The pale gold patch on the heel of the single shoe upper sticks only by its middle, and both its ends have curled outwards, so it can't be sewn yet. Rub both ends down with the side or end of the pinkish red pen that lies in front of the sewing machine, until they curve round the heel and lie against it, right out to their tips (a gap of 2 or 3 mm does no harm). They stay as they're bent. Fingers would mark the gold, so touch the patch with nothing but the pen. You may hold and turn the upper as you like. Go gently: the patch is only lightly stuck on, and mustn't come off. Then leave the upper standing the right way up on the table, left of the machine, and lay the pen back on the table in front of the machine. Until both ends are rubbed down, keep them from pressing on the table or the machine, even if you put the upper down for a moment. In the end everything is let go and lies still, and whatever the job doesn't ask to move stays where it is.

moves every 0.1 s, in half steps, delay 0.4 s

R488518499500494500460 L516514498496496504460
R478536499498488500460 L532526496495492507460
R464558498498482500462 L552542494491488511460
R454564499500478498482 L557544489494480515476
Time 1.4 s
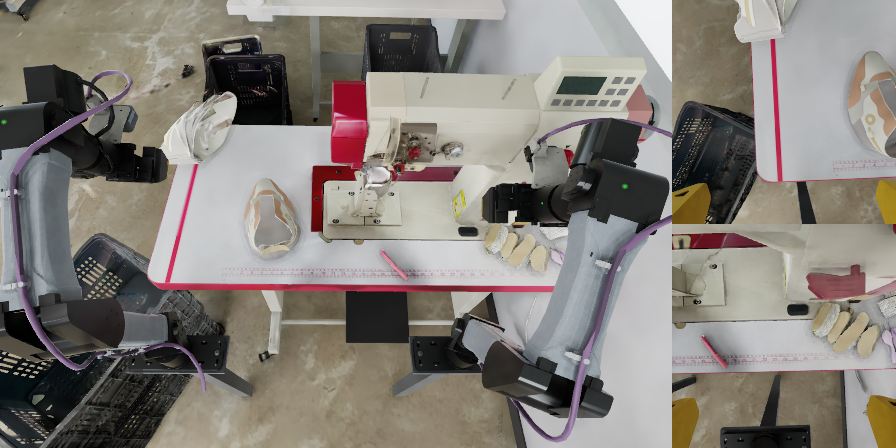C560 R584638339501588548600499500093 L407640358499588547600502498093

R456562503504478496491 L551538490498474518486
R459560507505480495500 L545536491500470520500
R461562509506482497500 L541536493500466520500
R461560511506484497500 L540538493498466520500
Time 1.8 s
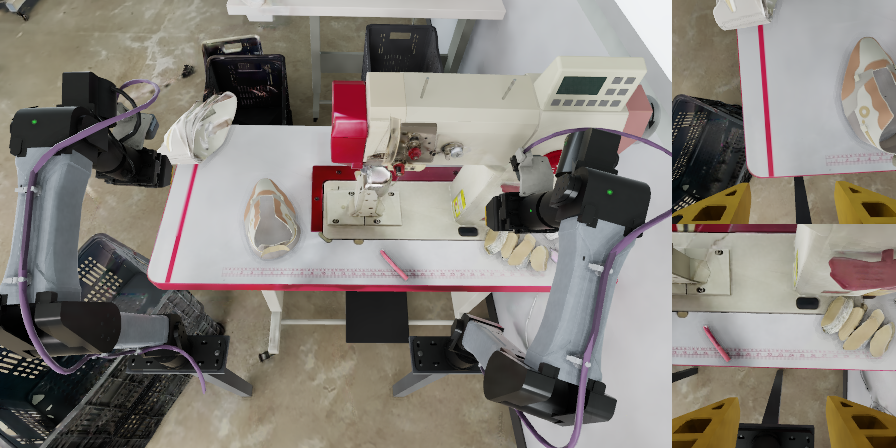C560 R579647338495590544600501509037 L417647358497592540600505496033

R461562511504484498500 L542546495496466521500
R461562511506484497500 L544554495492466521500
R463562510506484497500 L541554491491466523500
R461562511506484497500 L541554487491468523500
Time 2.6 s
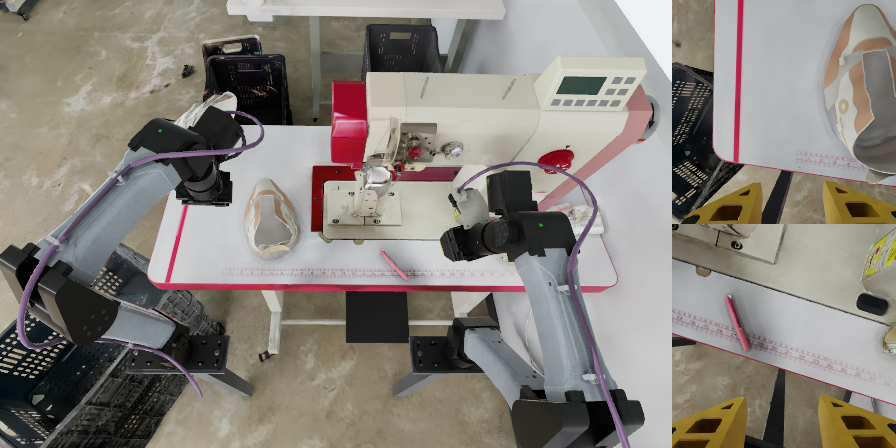C560 R564671337485591538594501535037 L440663357477593530597520512031

R455560513508482499500 L541532485493474525500
R457558515506484499500 L538530481493476525500
R462552517506486501500 L530524482493478525500
R468546516506488501500 L520520482493480525500
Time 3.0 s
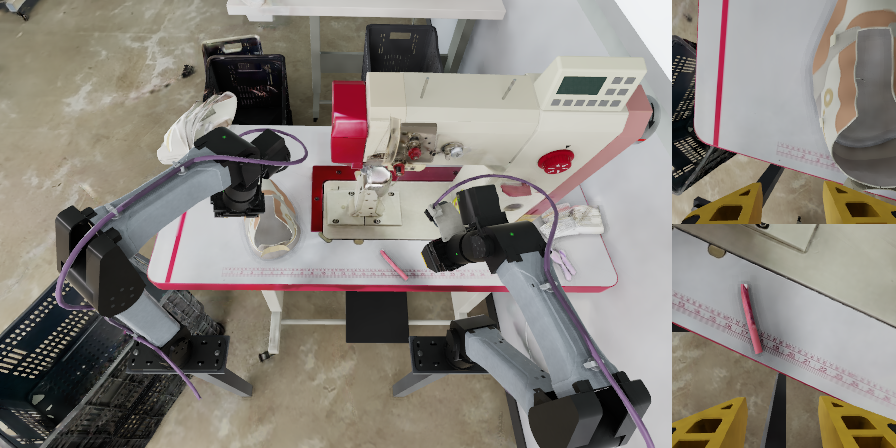C560 R556683336481592534588501547037 L451673355467592520593529521031

R473540513506490501500 L512512481493484523500
R475530511504492502500 L504506479492486521500
R479524510504494502500 L502502482492490519500
R483520508504494500500 L513512488492494517500
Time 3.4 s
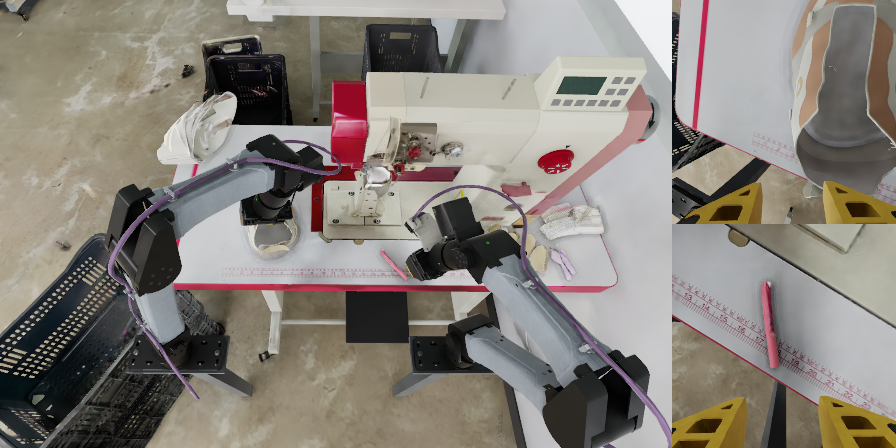C560 R550693337477592532583501556037 L460681355459590514589536528031

R487520506 L521522493494496515500
R486518504502496500500 L532532496493498513500
R500500500500500500500 L500500500500500500500
R500500500 L500500500500500500500
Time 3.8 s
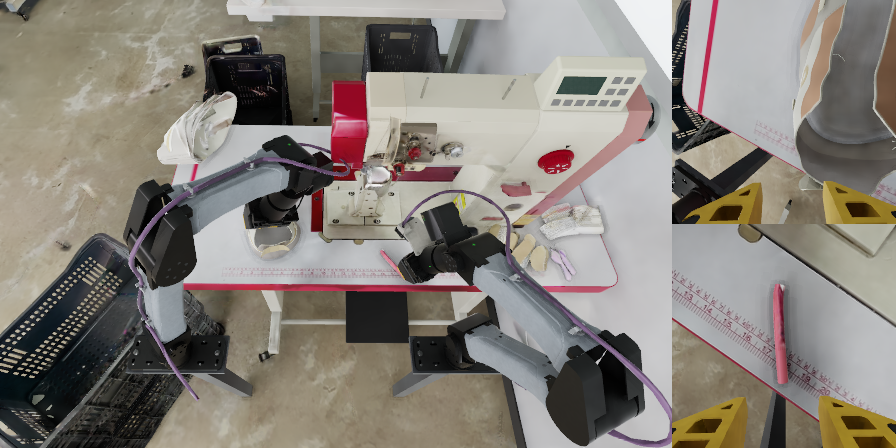C560 R547697338475592532580501560037 L459680352453588509585542533031

L502504502
L502504502
L502504504
R502508500500500500500 L503516508503504492500
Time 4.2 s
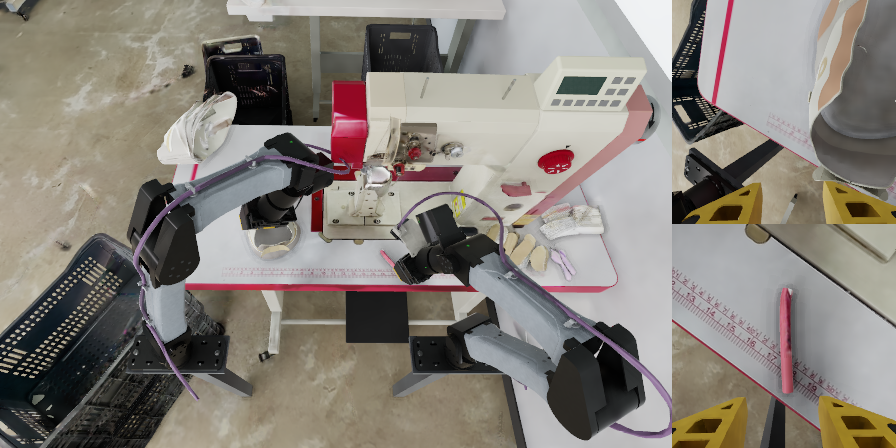C560 R545698338475591532579501562037 L459678351451587506583545534031

R502520500 L503528512506506483500
R502540500 L502546516507508473500
R502558500500496498500 L496552515506510467500
R500560502 L493550513499506470500
R499550508 L499552508491502475500
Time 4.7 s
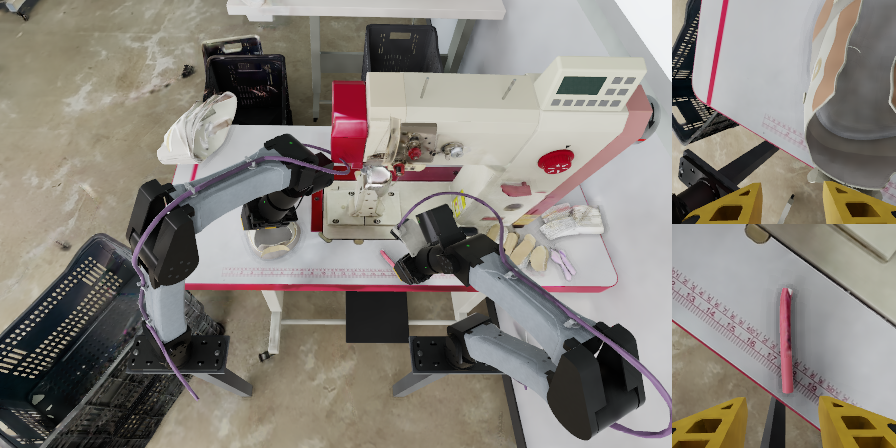C560 R545699338474591532579501561037 L460682352454589508585541534031

R497528512508496501500 L504534504490502485500
R497520512508496501500 L495536493484500498500
R497518510506498501500 L486538485477498509500
R499522506 L476544481474496515500
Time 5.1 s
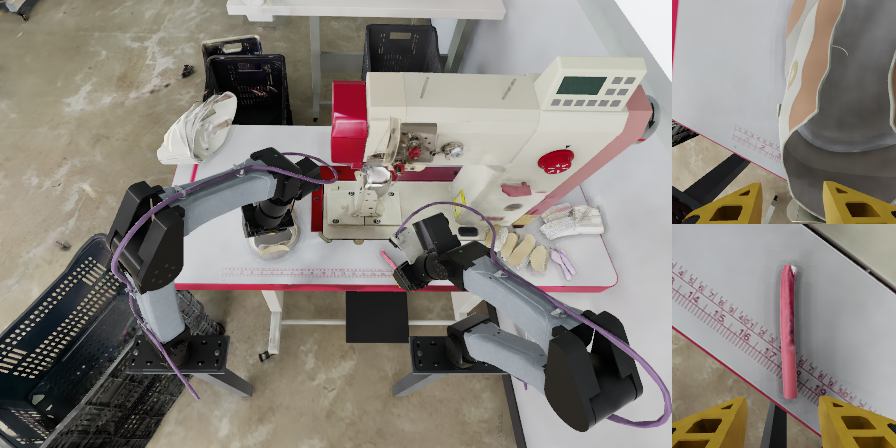C560 R546708336476593529579501562037 L459691354467594509590528535031

R500524502 L471540479472494519500
R502520502 L471528479476496519500
R502518502 L473518479478496519500
R502516502 L472514481480496520500
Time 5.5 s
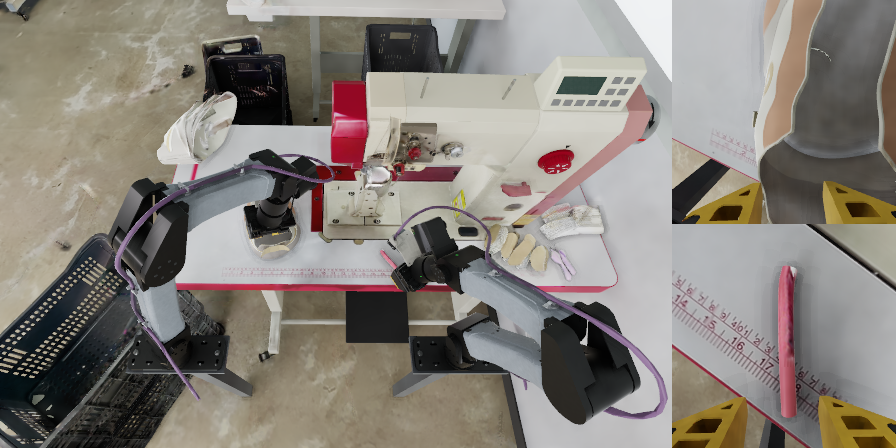C560 R546711338475592531578501562037 L460697354469595503590528535031

R502516502 L472510481482496520500
R502516500 L470514481482494522500
R502518500 L468520482480494522500
R504516500 L466522482481494524500
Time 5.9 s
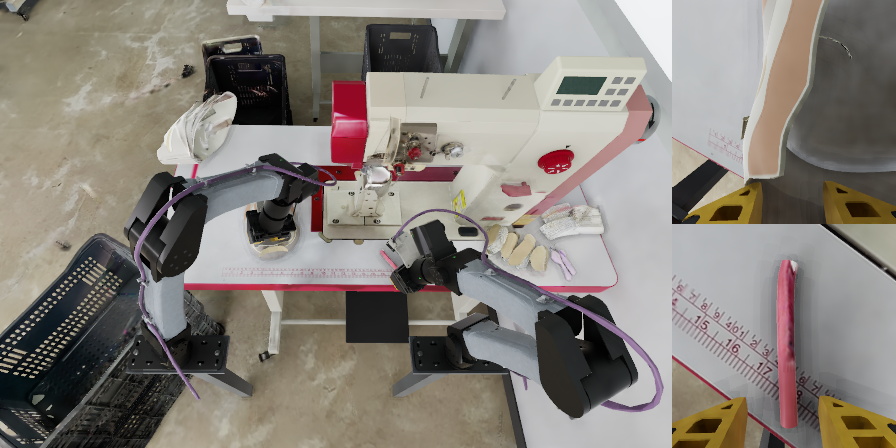C560 R545713338475592531578500562037 L459701353466594497588533534031

R504514498 L466522482482494522500
R502508500 L468522484486494520500
R504508498 L468522484486494520500
R504508498 L468522484486494520500
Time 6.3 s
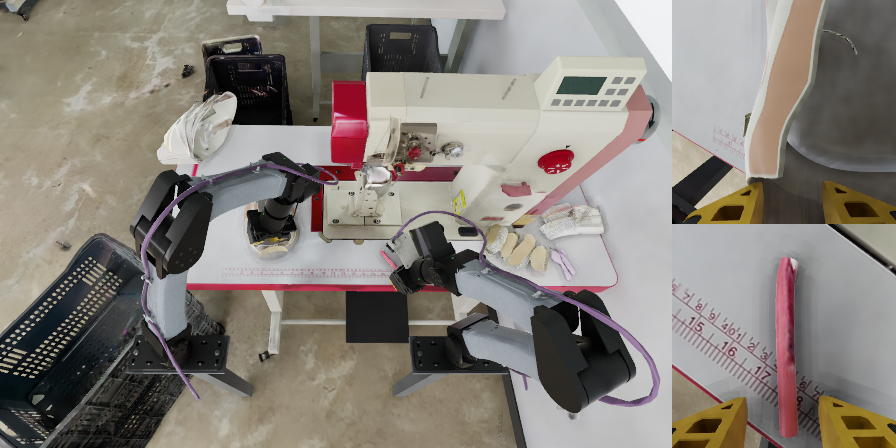C560 R545714338475591531578500562037 L459701353463593494587537533030

R504508498 L468522484486494520500
R504506498 L468522484486494520500
R502504498 L468522484486496520500
L468522484486494520500
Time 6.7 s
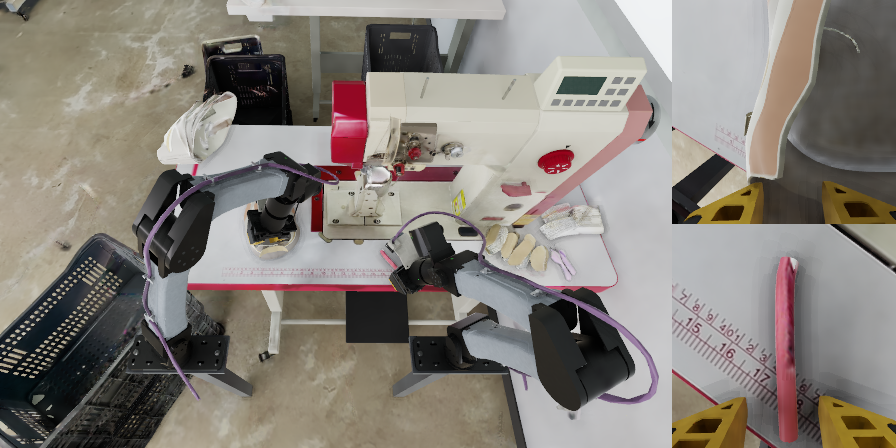C560 R545715338474591532578500562037 L459701353463593493587537533030

L468522484486494520500
L468522484486496520500
L468522484486496520500
L468522484486494520500
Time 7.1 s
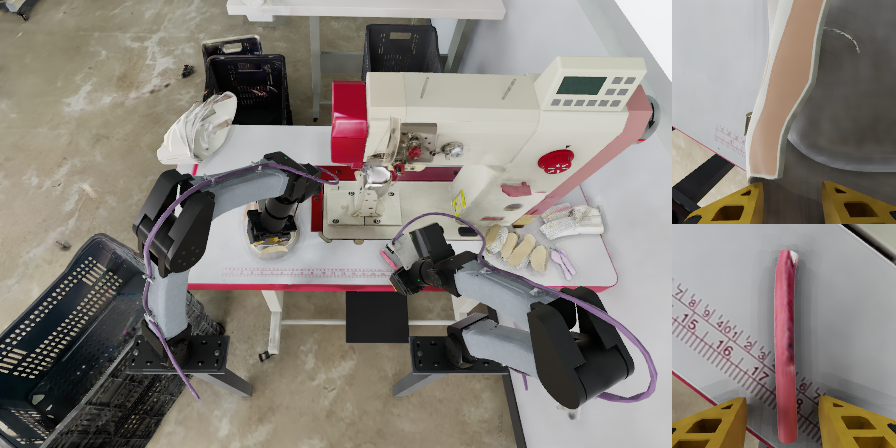C560 R546715338475591532578500562037 L459701353463593493587537533030

L468522484486494520500
R500500500 L500500500500500500500
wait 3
L500496500
L502492500
L506482501
L508472501
L502468498
L489468489499498506500
L480472480495498509500
L477470476495498509500
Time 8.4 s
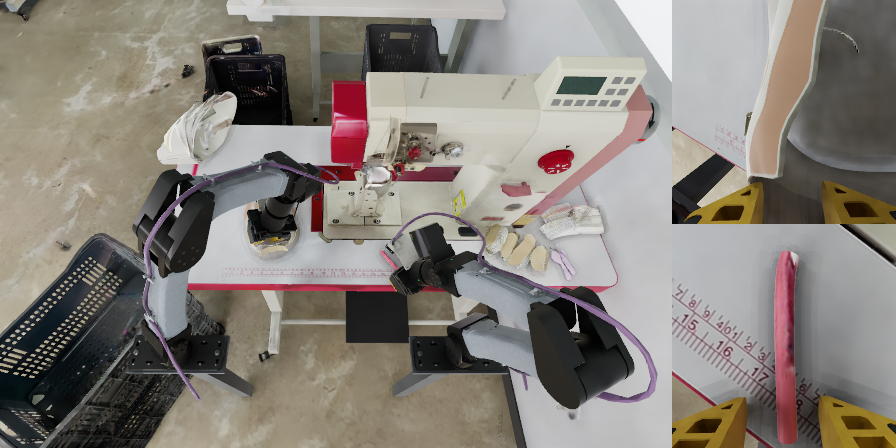C560 R546715338475591532578500563037 L459701354463593494587536533030

L477470476495498509500
L477470476495500509500
L477470476495500509500
L477470476495500509500
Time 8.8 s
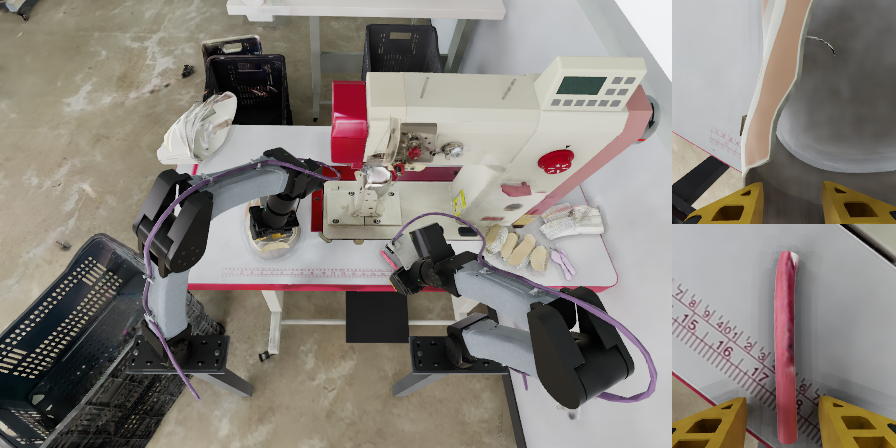C560 R546715338475591532578500563037 L461700355465594496587534534030

L477470476495500509500
L477470476495500509500
L477474478495500509500
L480482482495500509500
L484492486495500509500
L489498491497500508500
L494500497
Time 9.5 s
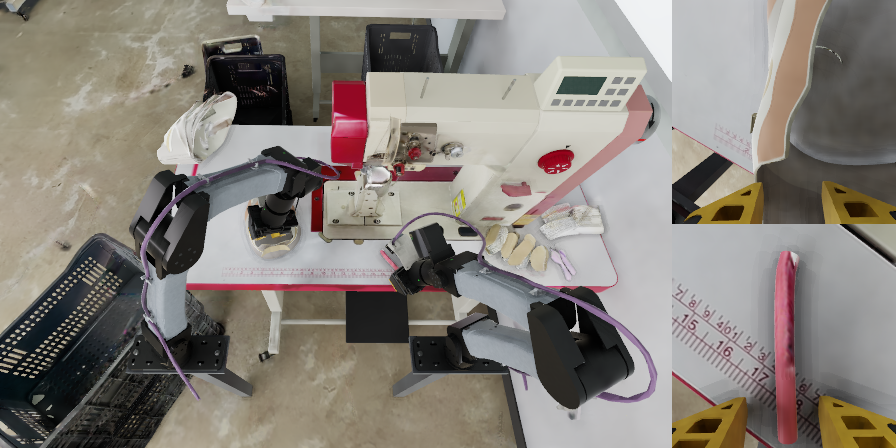C560 R546715338475591532578500563037 L460697354465594496587534535030

hold
hold
L500504502
L502504502
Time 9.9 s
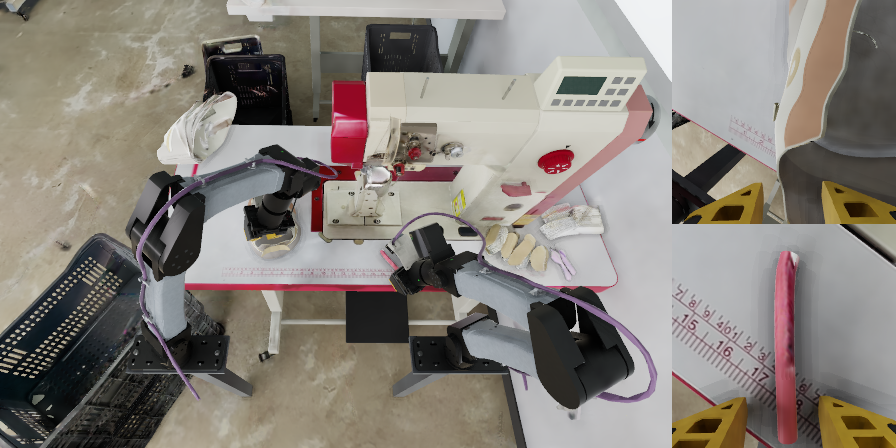C560 R546715338475591532578500563037 L458695352462592494586538534030

L502504502
L502504502
L502504502
L502504502
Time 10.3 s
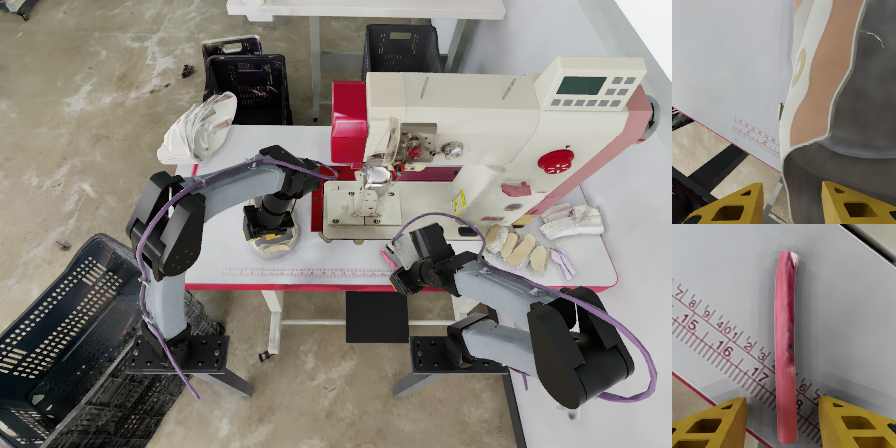C560 R546715338475591532578500563037 L458695352461592494586538534030

L502504502
L502504502
L500508500498500500500
L496514498496498502500
L492524497493496505500
L487532495491496507500
L485534494491496507500
L485530494491496507500
L485528496493496507500
L486530498493496507500
L486528498493496507500
L486528498493496505500
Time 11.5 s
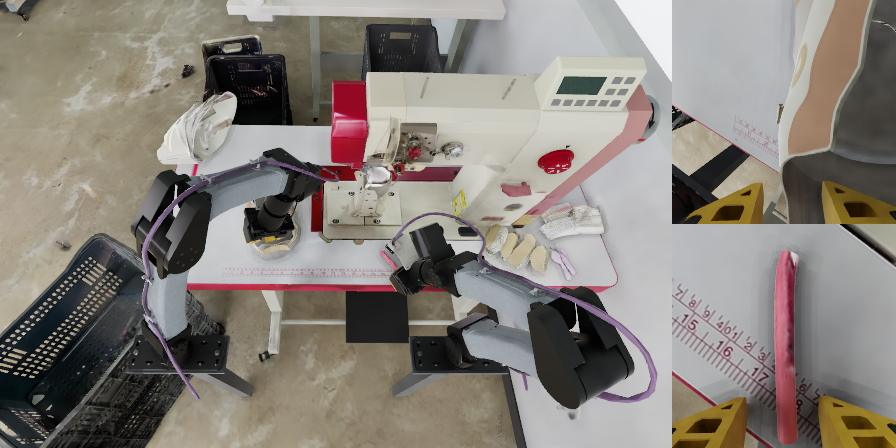C560 R546715338475591532578500563037 L457698351459591491585542533030

L484528498493494505500
L486524498495494505500
L488522499496496504500
L490518499
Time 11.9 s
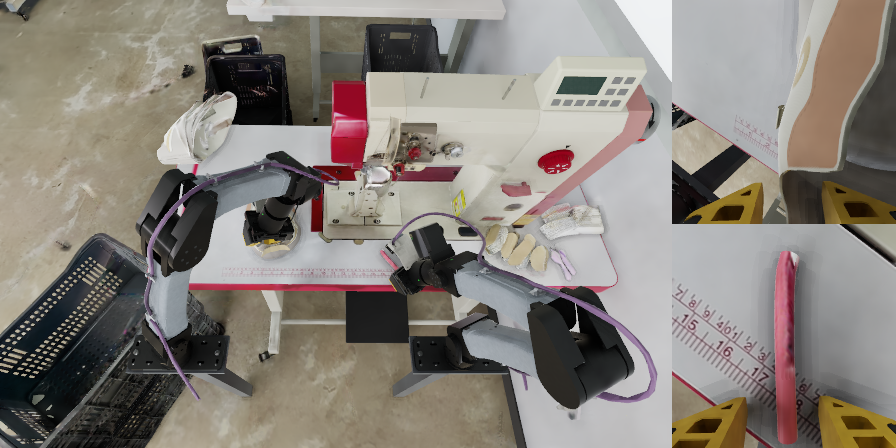C560 R546715338475591532578500563037 L456700350456589489583545532030

L490516501
L490516501
L492516501
L492514501
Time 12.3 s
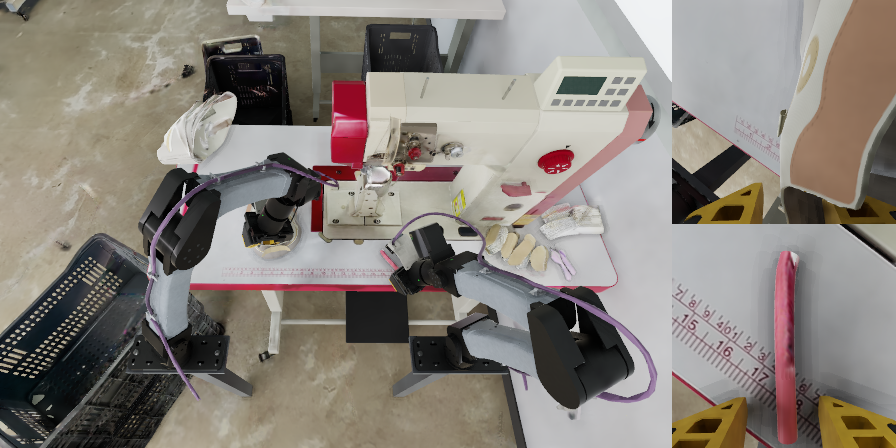C560 R546715338475591532578500563037 L455701350455589487583546532030

L494510503
L498504502
hold
hold
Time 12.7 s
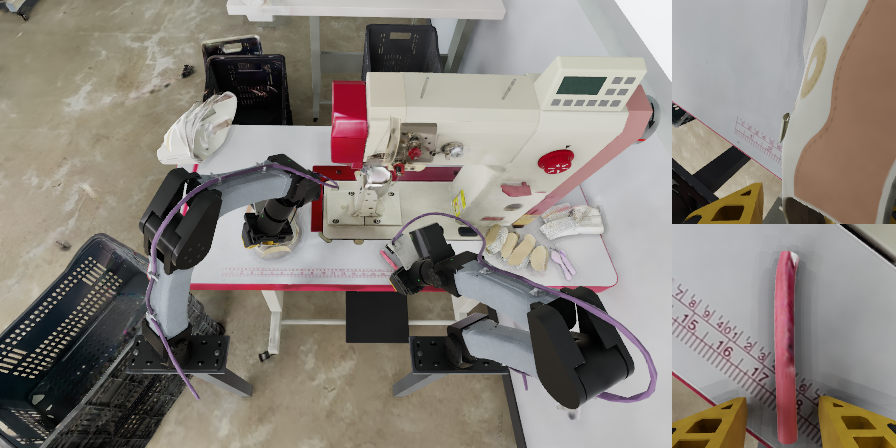C560 R546715338475591532578500563037 L455703350454588486582547532030

hold
R500502500500500500463 L500500500500500498470
R500502500500500500463 L500500500500500498470
R500504496498500500486 L500500500498500500489
R502504496498500500491 L502500500498500498490
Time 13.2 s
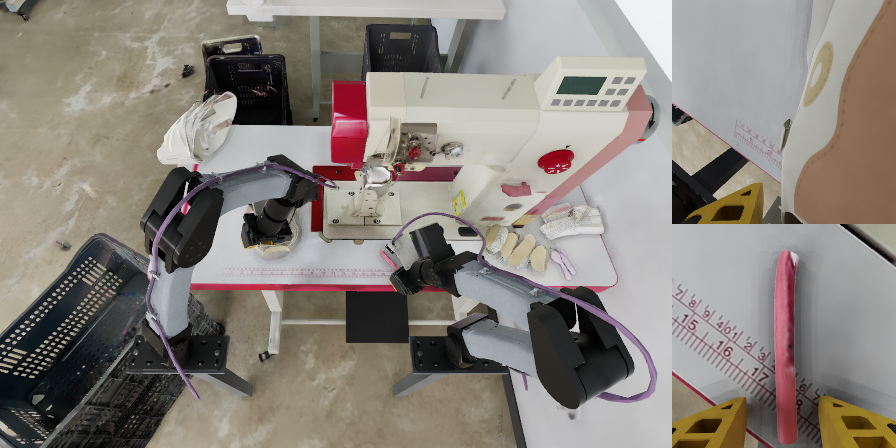C560 R546715338475591532578500563037 L454703350454588486582548533030

R502502496498500500491 L502500500498500498490
R502502496498500500491 L502500500498500498490
R499488494
R499474494
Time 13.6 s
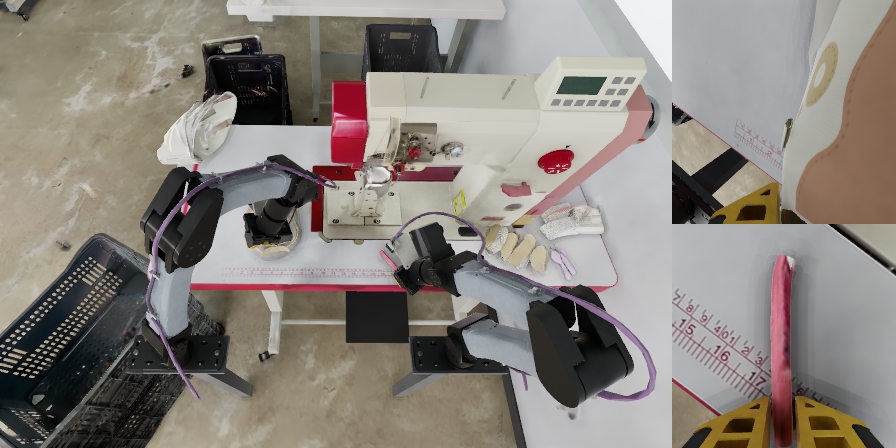C560 R546715339475591533578499562010 L454703350454588486581548534011

R489460491
R481448494
R476444501
R476448505
R483456506504506502491
R485462506504506502491
R485462508506506501491
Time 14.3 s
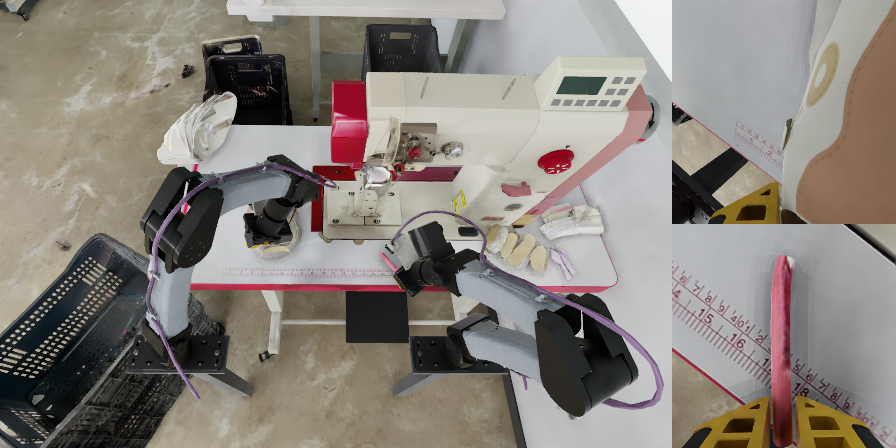C560 R544712336474592530577501564010 L454703350454588486581548534011

R483460510508504501491
R481458512508504503491
R481458512508504503491
R485464514508506503491
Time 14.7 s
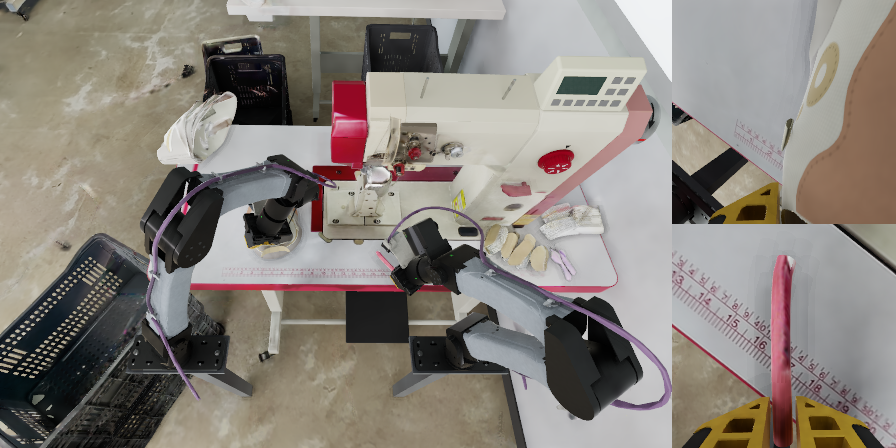C560 R542709335475593528577501564010 L454703350454588486581548534011

R489468513508504503491
R492470515508504503491
R492470515510504503491
R490470517511504505491
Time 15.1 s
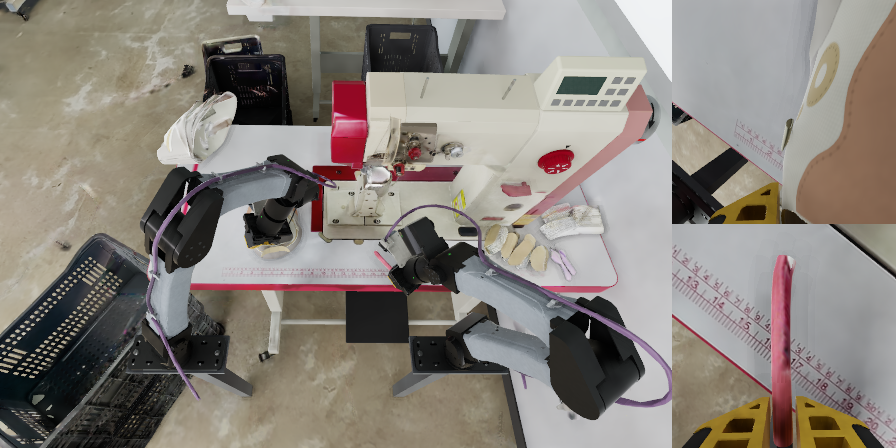C560 R540707335476593528577501564010 L454703350454588486581548534011

R490470517511504505491
R492476515509504505491
R495486509
R498496502
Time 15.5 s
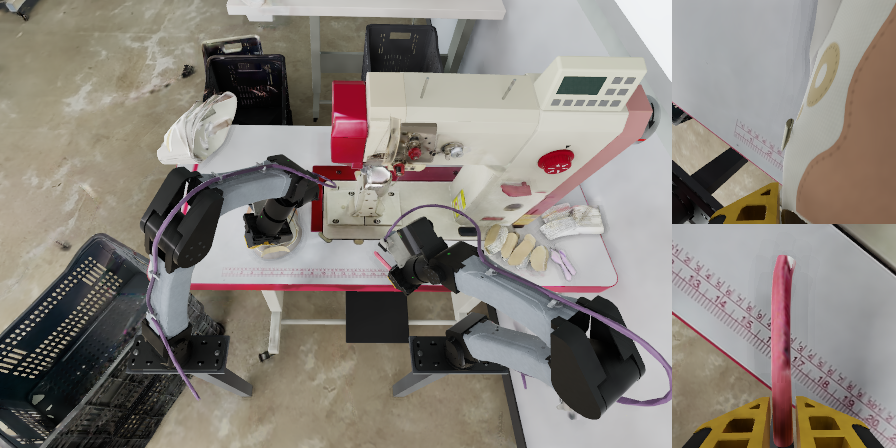C560 R541706335476593528577501563010 L454703350454588486581548534011

hold
hold
hold
R479494494502500502491
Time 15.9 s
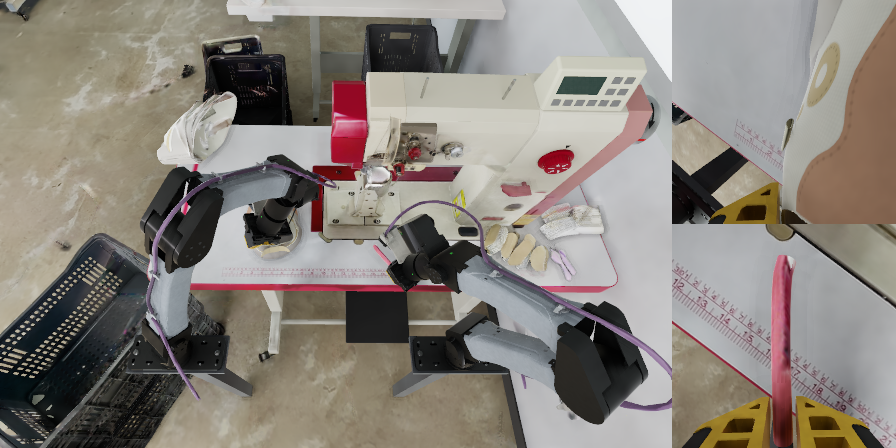C560 R540704336475591532578500562010 L454703350454588486581548534011

R456490489504500504491
R433484482507502505491
R424482485509508507491
R420482489509514507491
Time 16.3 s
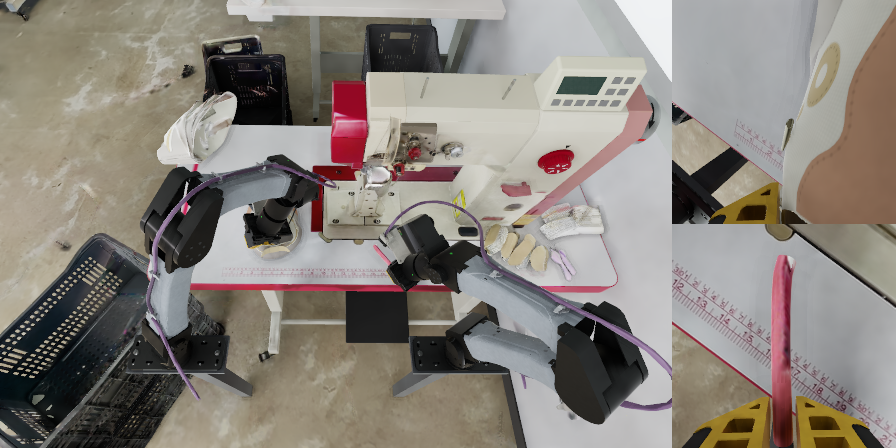C560 R539703336475591532578500562010 L454703350454588486581548534011

R446490502509516507491
R444486506511518509491
R436484503511516509491
R415480496513512511491
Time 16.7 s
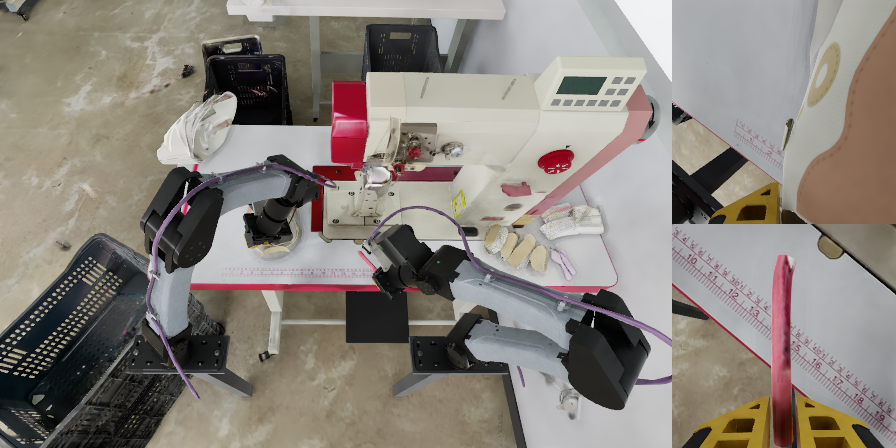C560 R527701330472590532575499566010 L454703350454588486581548534011

R436484501511512511491
R438486503511514511491
R434486502511516509491
R417484494513512509491
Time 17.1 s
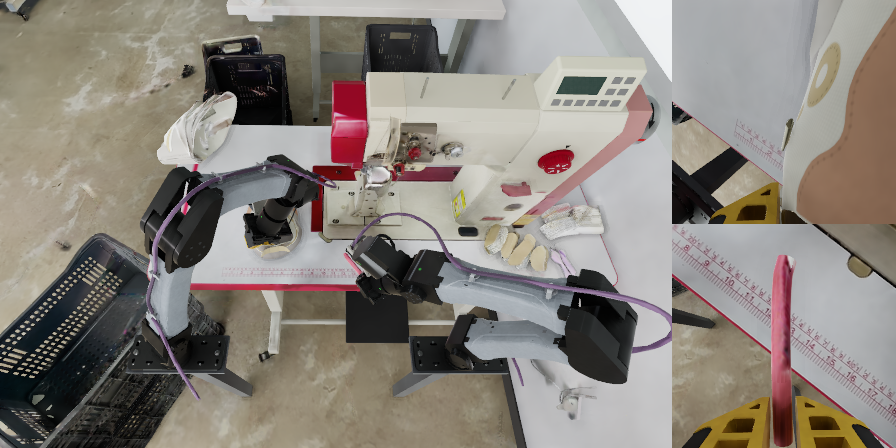C560 R517699327471589536577499564010 L454703350454588486581548534011

R407488495511510511491
R415492500511512509491
R432498506509512507491
R442504507507510505491
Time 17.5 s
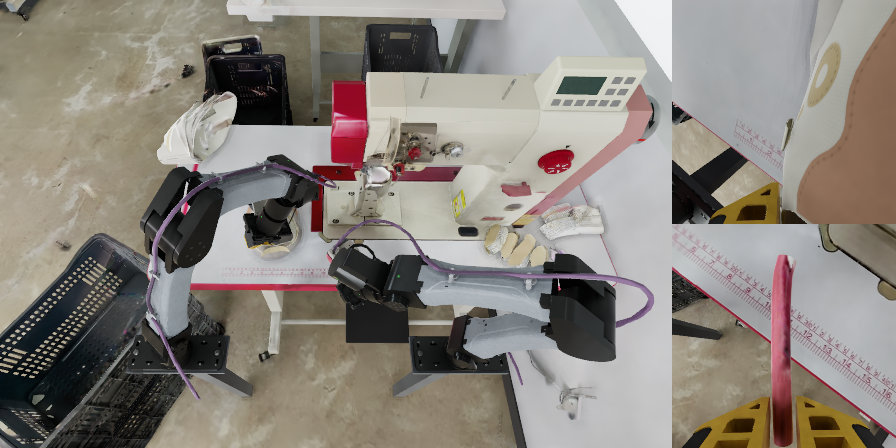C560 R507696325470587540578499562010 L454703350454588486581548534011

R451506508507508505491
R455510507504506504491
R460510507504504502491
R467508508504504502491
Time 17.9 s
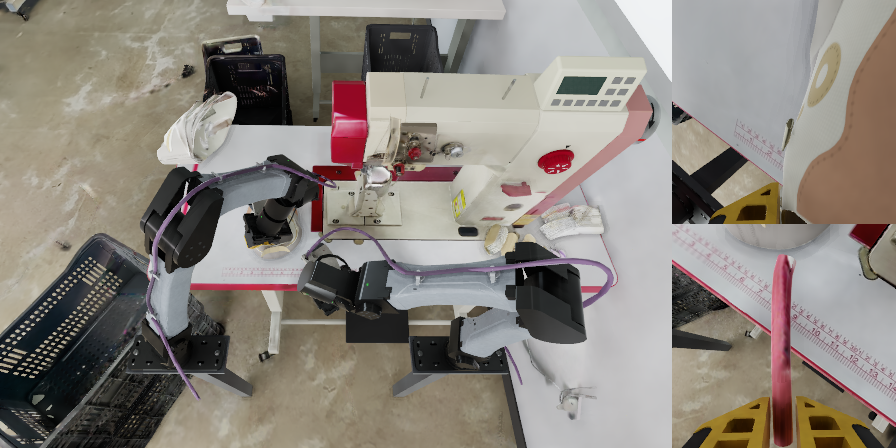C560 R495695323468585543580499560010 L454703350454588486581548534011

R471508507504504502491
R474510505
R476512505
R476512505
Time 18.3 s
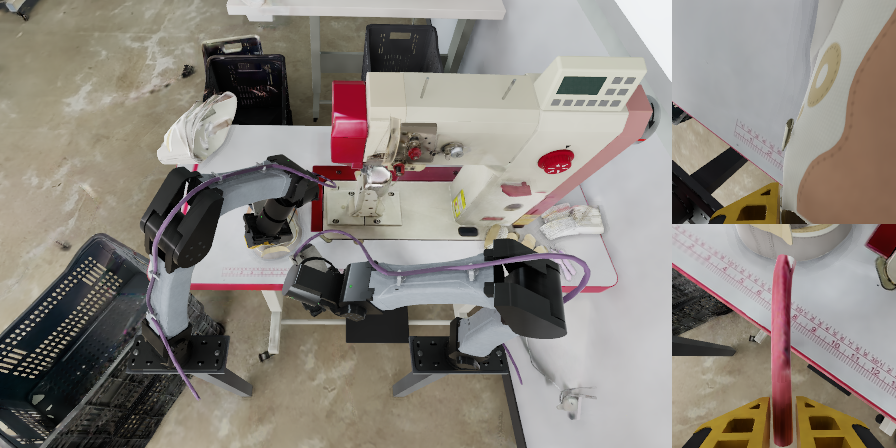C560 R489695323468584544581500559010 L454703350454588486581548534011

R479512507
R483512508
R491512507
R493512507
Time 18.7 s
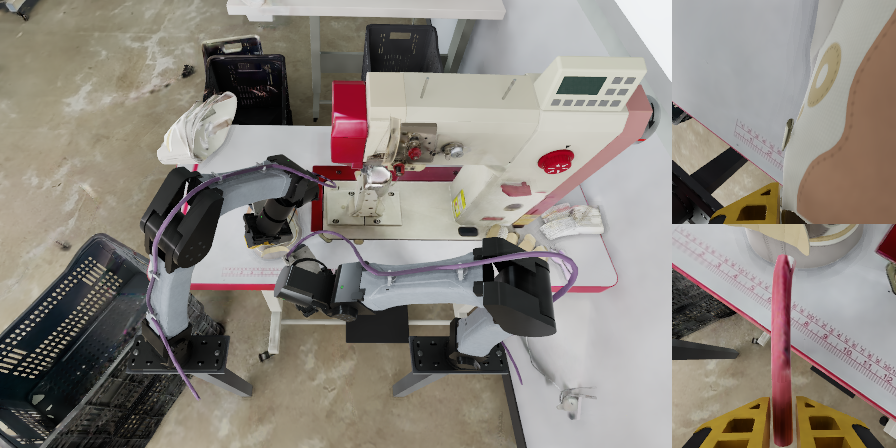C560 R486695322468584544581500559010 L454703350454588486581548534011

R495512507
R493512507
R495512507
R495510507
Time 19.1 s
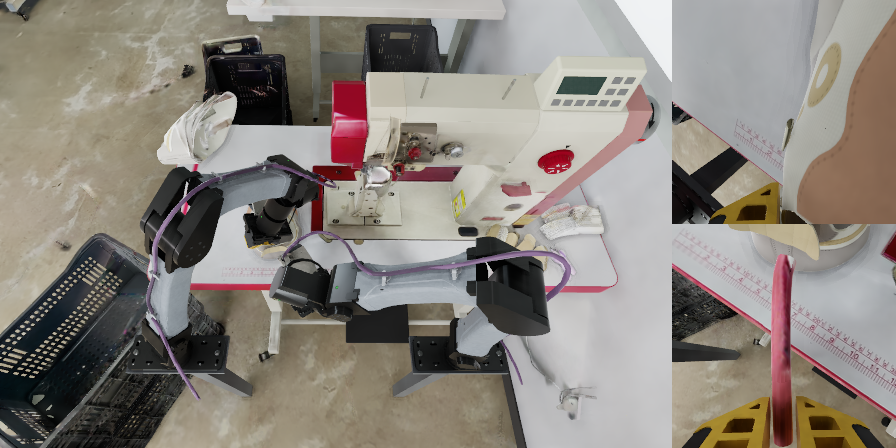C560 R485695322468584544581500559010 L454703350454588486581548534011

R495504505
R496500502
hold
hold
hold
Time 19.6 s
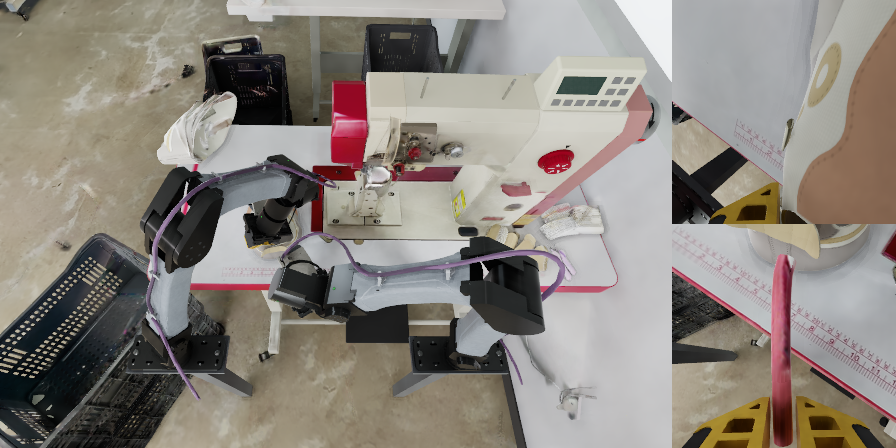C560 R484697323469584545581499558010 L454703350454588486581548534011

hold
R491506505500504500491
R479512508500506500491
R463518514500512500491
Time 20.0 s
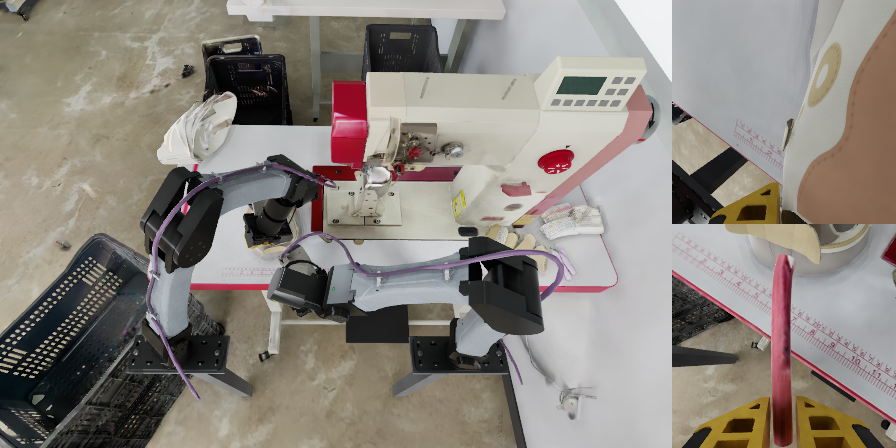C560 R484697323469583546582499558010 L454703350454588486581548534011

R456518519500514500491
R456512519500514502491
R461508515500510500491
R471504511500508500491
R477502511
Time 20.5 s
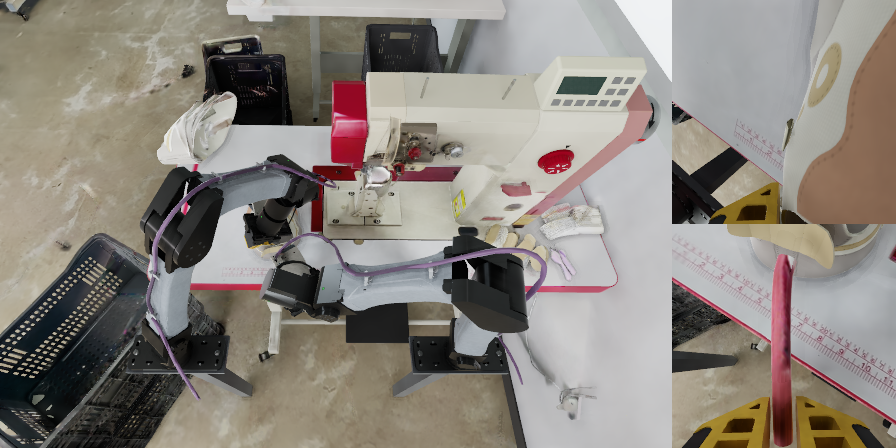C560 R478700325471583547584498555010 L454703350454588486581548535011

R489504509
R495504511499502494491
R503506510499502492491
R507506511499502490491
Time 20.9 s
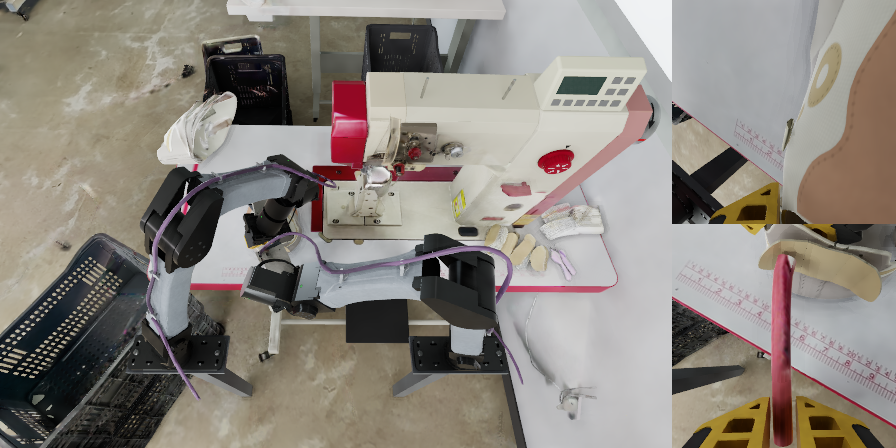C560 R470700327470582548586501551010 L454703350454588486581548535011

R512508513499500490491
R512508515499500490491
R514508516499500490491
R512508521499500490491
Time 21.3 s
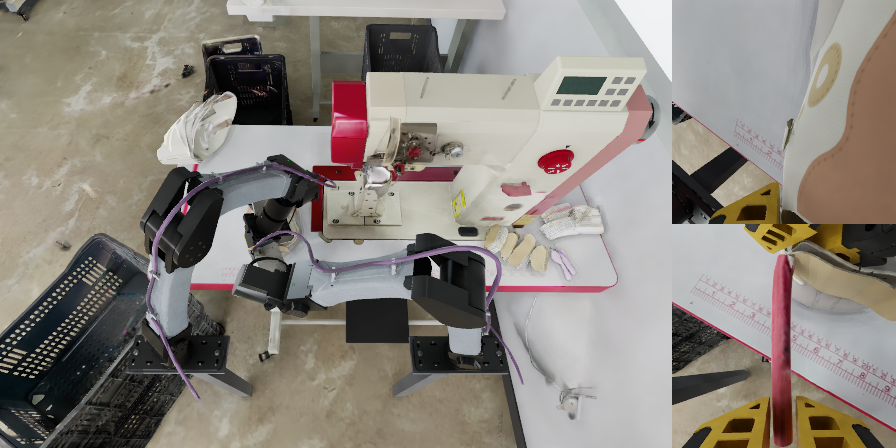C560 R467699328469582549586502551010 L454703350454588486581548535011

R514508518499500490491
R514508516499500490491
R514510513499498490491
R512508513499498490491
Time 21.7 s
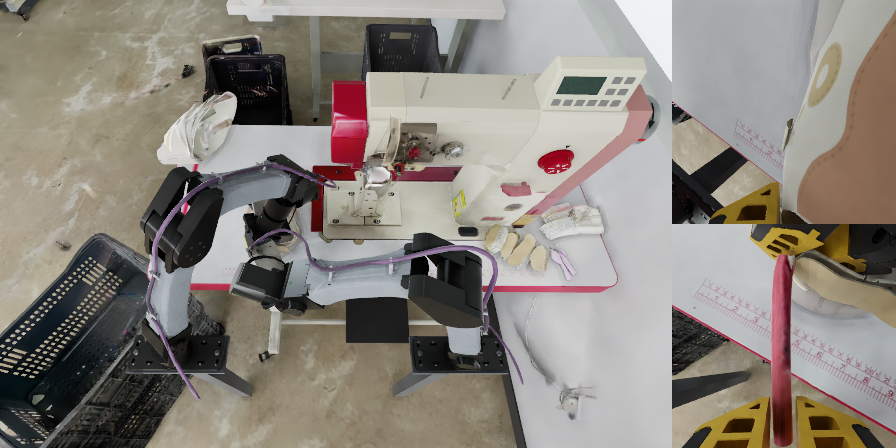C560 R466699329469582549586502551010 L454703350454588486581548535011

R509508505499500490491
R504506500497500490491
R505506489497500492491
R508506481499500494491
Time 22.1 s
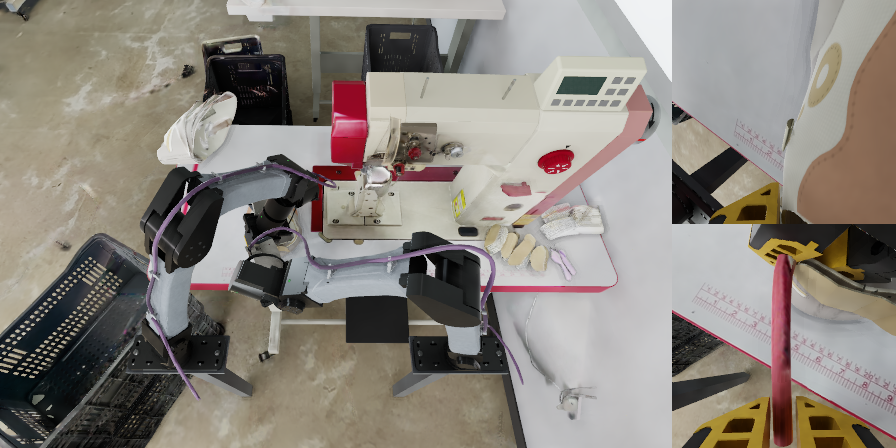C560 R466699329470582549586502551010 L454703350454588486581548535011

R517506472
R524508463499500494491
R547508472499502492491
R571508484499502492491
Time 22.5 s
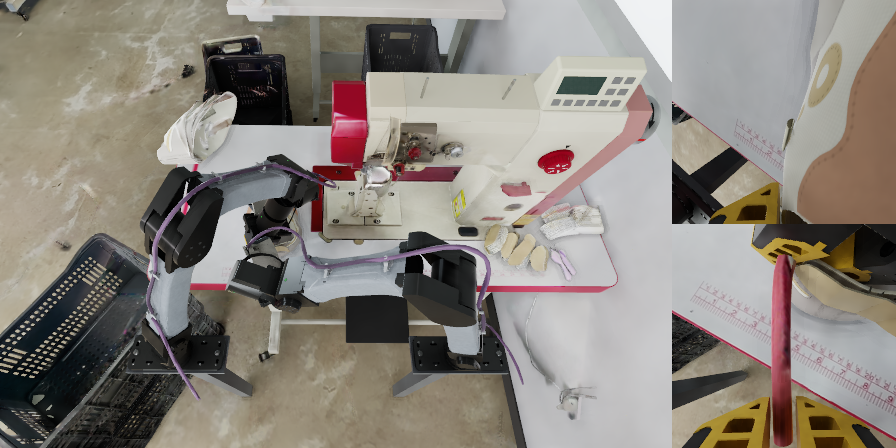C560 R465699329471582549586501551010 L454703350454588486581548535011

R587504504499504492491
R585490518
R566486533
R555494542
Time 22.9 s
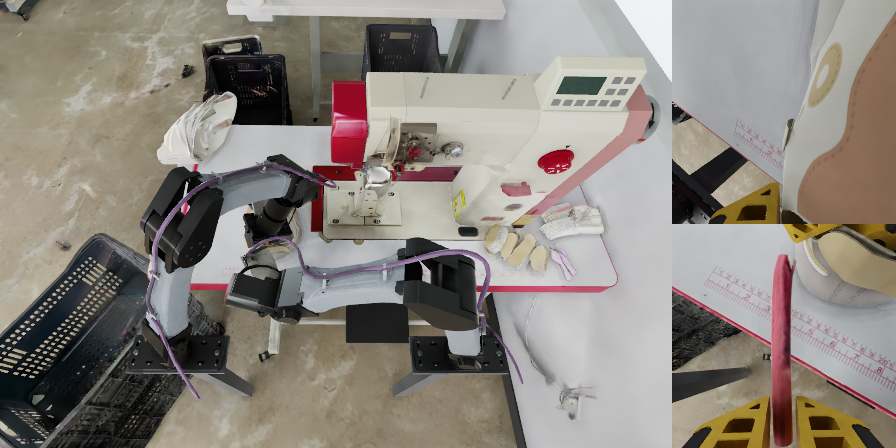C560 R468702324472583548586499552010 L454703350454588486581548535011

R545498539
R538500530
R528496519498494502491
R522492516496494502491
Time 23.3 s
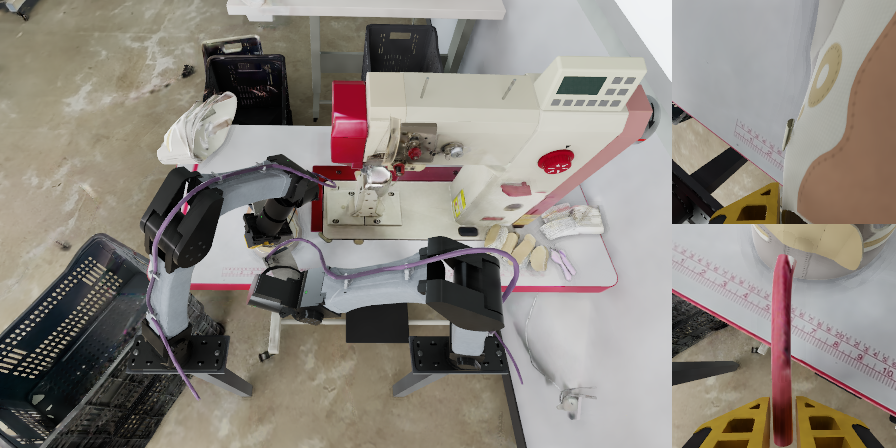C560 R478702327474583549587498549010 L454703350454588486581548535011

R518492512496494502491
R516492512496494500491
R517494506
R520496500
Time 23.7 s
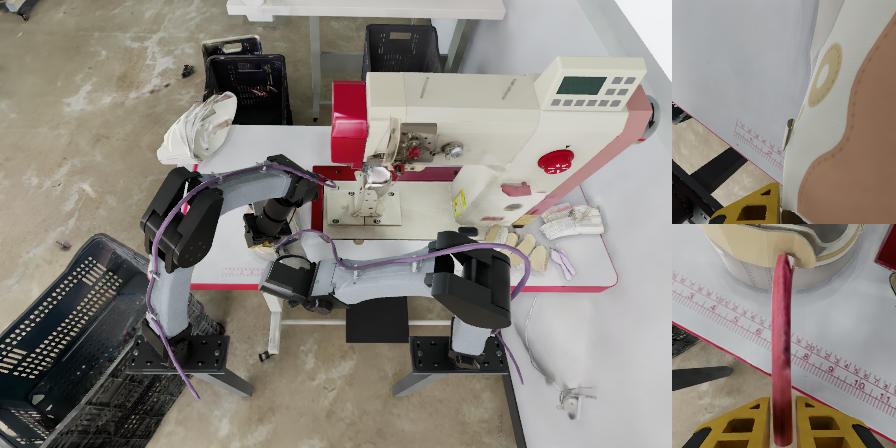C560 R481702331474583550587497549010 L454703350454588486581548535011

R523496493
R527496489
R526496485
R523496487
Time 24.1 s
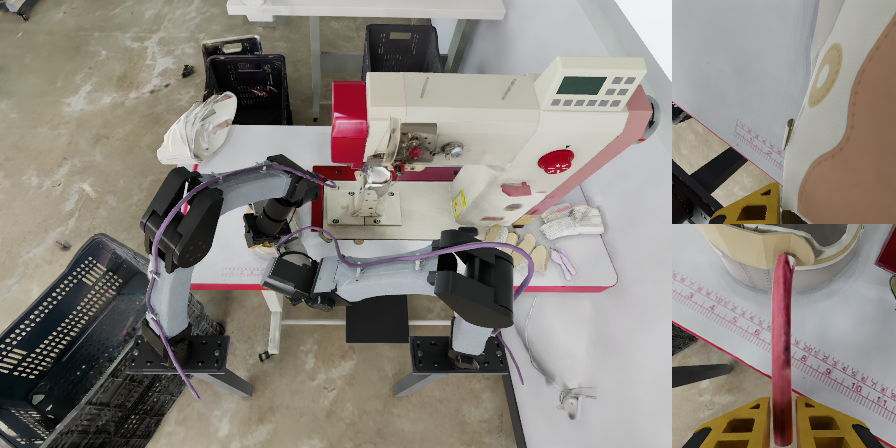C560 R481702331474583549586498550010 L454703350454588486581548535011

R522496485
R524496483
R526496481
R522496485
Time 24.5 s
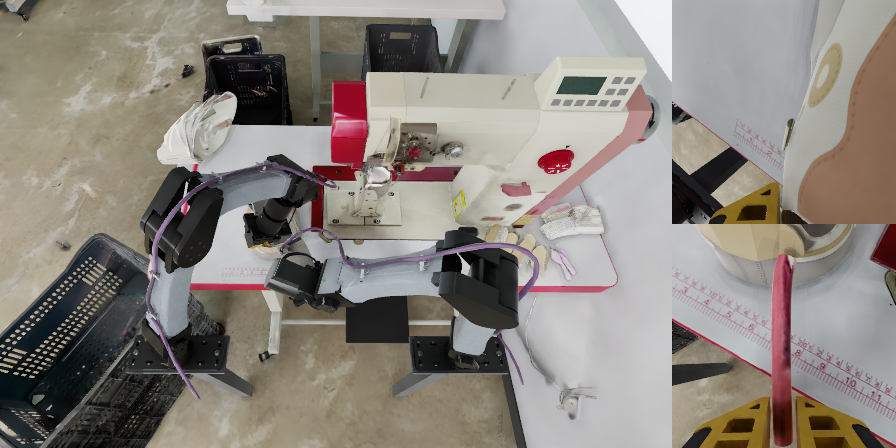C560 R484702330474583549586498551010 L454703350454588486581548535011

R519496492
R518496496
R518496496
R518496496
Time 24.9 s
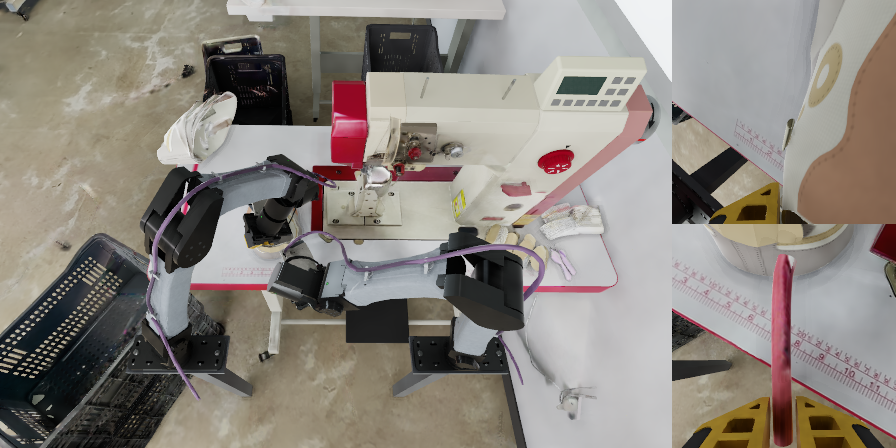C560 R485703328473583548586498551010 L454703350454588486581548535011

R518496496
R514496496
R508496499
R506500499
R506502499
